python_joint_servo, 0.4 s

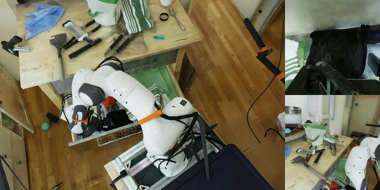R joints 20 72 12 -96 -32 115 80, 322 158 -364, -46 -59 -66, 19 66 -72, 68. Camera -179 247 1040, 37 -25 -89, -55 -83 0
arm.servo_j([0.357, 1.258, 0.213, -1.669, -0.566, 2.005, 1.390])
arm.gripper.move(0.068)

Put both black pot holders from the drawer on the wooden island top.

arm.servo_j([0.347, 1.262, 0.180, -1.714, -0.598, 2.087, 1.386])
